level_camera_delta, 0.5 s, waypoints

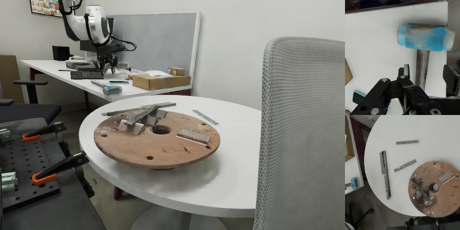R -350 183 1109, 8 95 30, -75 26 -61, 48. Camera 298, 3 34 94, 100 -9 0

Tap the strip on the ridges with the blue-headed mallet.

R496507534501492498499
